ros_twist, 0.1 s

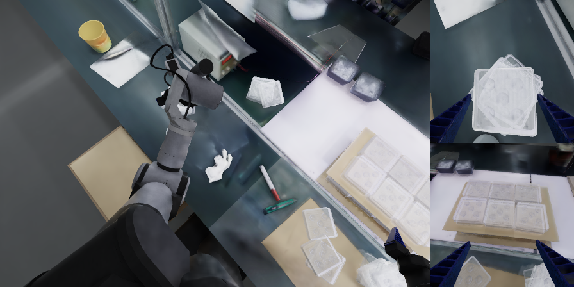R 434 -224 225, 80 12 -59, 15 -99 1, 103. L 284 580 107, 4 59 -81, 95 -29 -16, 103. Camera 139 201 751, 18 21 -96, 74 -67 0

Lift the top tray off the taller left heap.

right_twist: {linear: {x: 0.000, y: 0.003, z: 0.000}, angular: {x: 0.00, y: 0.00, z: 0.00}}
right_gripper: {position: 0.103}
left_twist: {linear: {x: -0.014, y: -0.001, z: -0.025}, angular: {x: -0.14, y: -0.32, z: 0.00}}
left_gripper: {position: 0.103}
